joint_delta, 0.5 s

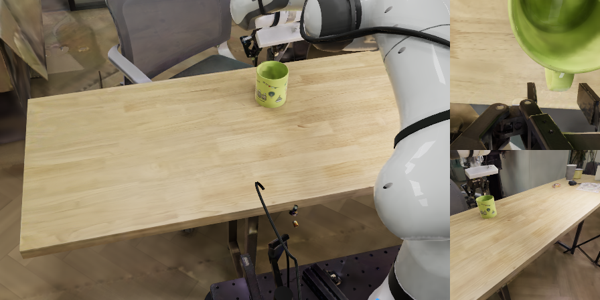R joints -1 67 3 -60 -4 137 -1, 810 7 72, 16 0 -99, -5 100 -1, 40. Camera -330 395 920, 69 -17 -71, -24 -97 0

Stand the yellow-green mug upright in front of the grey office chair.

R490298508287504496503499
